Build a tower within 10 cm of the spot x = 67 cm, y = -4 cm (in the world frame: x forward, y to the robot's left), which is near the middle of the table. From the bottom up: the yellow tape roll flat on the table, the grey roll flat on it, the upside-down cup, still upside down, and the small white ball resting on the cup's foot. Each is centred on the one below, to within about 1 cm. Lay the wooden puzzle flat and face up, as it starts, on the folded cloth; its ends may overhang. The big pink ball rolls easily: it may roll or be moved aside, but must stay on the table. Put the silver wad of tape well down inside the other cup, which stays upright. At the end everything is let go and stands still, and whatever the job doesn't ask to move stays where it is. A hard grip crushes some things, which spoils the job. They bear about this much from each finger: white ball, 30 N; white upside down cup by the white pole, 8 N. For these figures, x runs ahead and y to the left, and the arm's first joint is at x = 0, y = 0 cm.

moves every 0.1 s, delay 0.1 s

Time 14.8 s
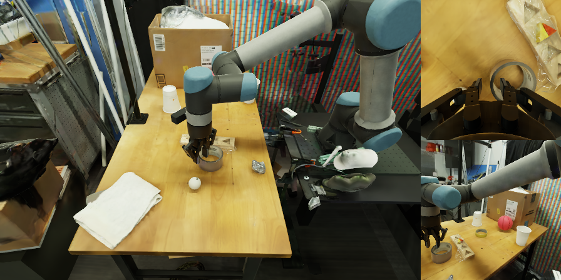C542 R492646386500600500568500573034

R502516500
R502512500
R502509500
R502506500
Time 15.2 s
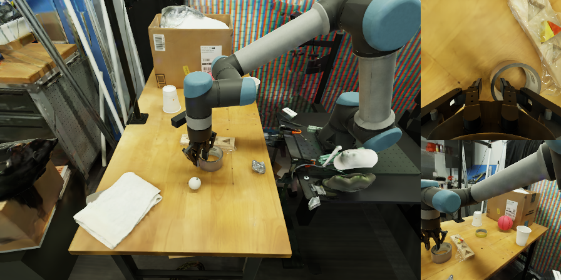C542 R492649386500600500568500573034

R502504500
R502503501
R502503501
R502502501
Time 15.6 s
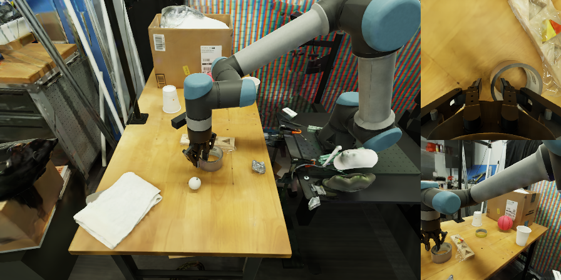C542 R492650386500600500568500573034

hold
hold
hold
hold
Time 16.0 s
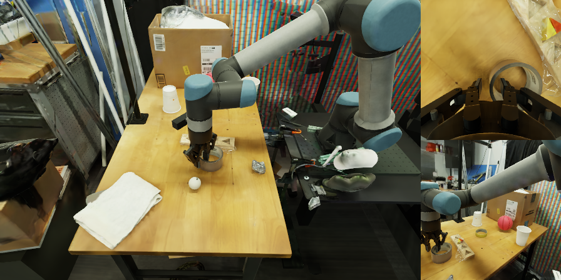C542 R493650386500600500568500573034

hold
R499498500500499500466
R499498500500499500466
R499499500500499500466
hold
